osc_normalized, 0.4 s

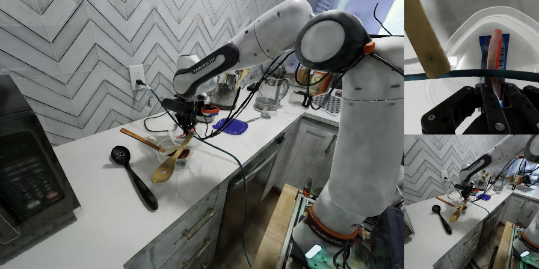R 622 -52 43, -1 3 -100, 100 -4 -2, 13. Camera 153 501 488, 48 -70 -53, -81 -59 5

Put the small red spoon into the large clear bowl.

[-0.002, 0.001, -0.012, 0.003, -0.002, 0.003, 0.36]
